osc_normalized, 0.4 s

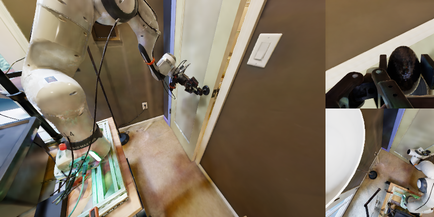R -5 -672 895, -84 -34 -41, 48 -14 -86, 37. Camera -419 -138 1221, 69 -41 -59, -52 -85 -1

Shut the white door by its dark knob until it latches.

[0.233, 0.493, 0.002, -0.143, -0.342, -0.260, 1.00]
